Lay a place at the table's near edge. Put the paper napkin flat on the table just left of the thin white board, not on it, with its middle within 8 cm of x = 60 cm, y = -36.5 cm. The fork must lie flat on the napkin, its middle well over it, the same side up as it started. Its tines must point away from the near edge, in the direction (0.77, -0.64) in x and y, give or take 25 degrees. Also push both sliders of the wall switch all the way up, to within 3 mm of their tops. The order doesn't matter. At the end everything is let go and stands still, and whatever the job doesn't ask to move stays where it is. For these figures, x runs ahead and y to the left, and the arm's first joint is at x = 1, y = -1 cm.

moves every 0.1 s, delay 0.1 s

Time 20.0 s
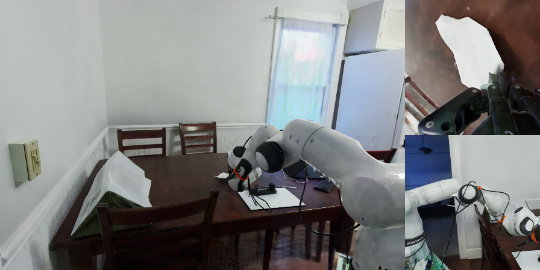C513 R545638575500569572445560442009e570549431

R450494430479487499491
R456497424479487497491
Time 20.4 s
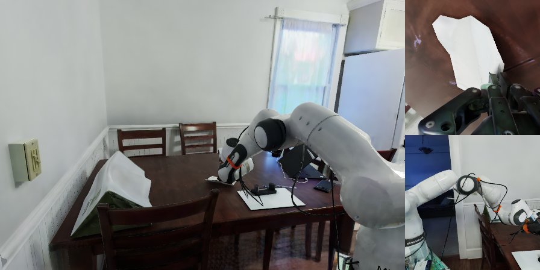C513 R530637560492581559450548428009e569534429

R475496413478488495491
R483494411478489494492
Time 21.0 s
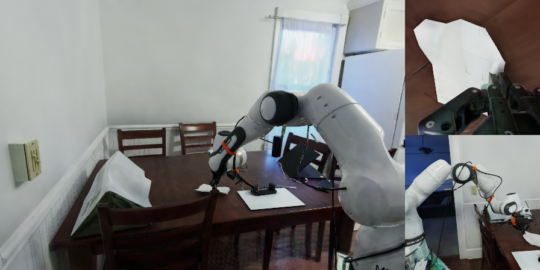C513 R519638529492595530461525411008e571516423

R511507417480496494492
R514510428482496495492
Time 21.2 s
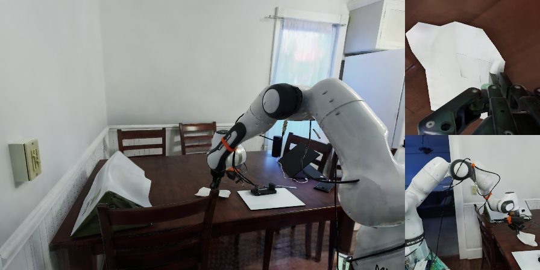C513 R519640518494598521463517409008e571512421

R515512437484497495492
R514512447487497496492
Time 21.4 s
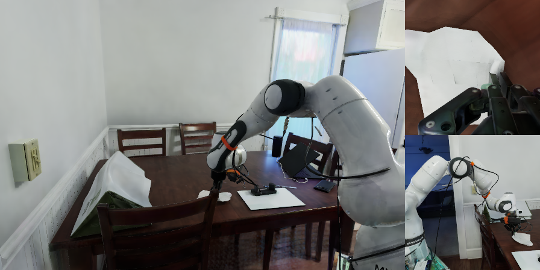C513 R520642510496599512463510407008e572510420

R512511453490497497492
R510508462492497498492
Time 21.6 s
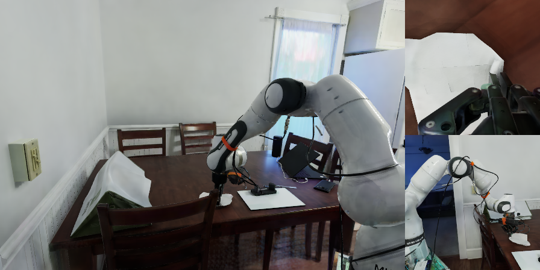C513 R522645504498600506463505407008e572509420

R508504468494497498492
R507501473495497498492
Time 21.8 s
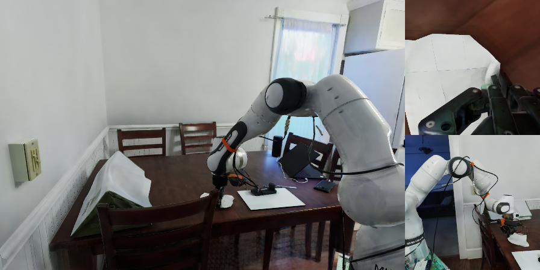C513 R523647501499600504463503407008e572509420

R507501475495497498492
R506501476496497499520
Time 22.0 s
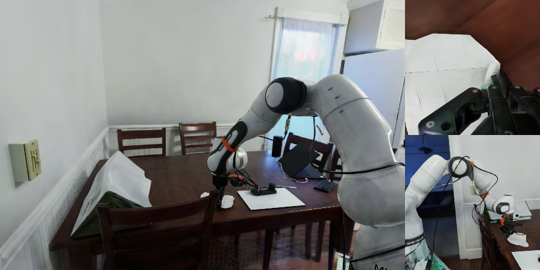C513 R523647500499600504464503407008e572509419

R506501478496497499520
R506500479496497499519
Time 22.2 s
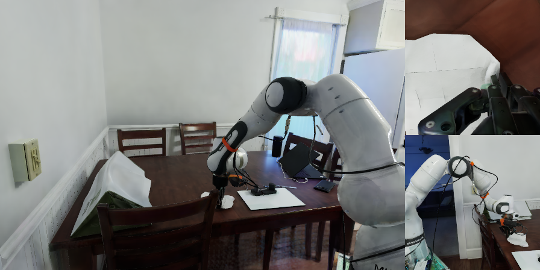C513 R523647499499600503464502407013e572509419

R505498483497497499510
R503495488
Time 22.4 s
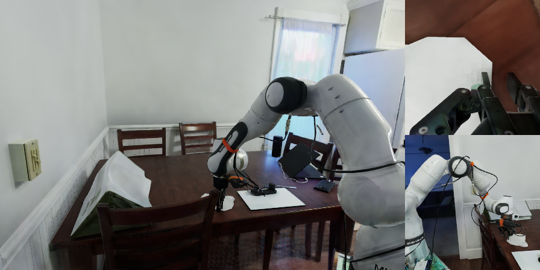C513 R524648497500600501464501407028e572509419

R502494491
R501495496
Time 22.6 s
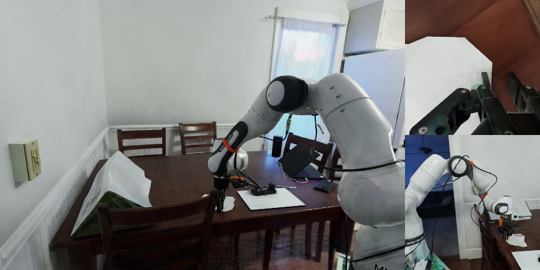C513 R524648495500600500466500406028e572508419

R501497499
hold
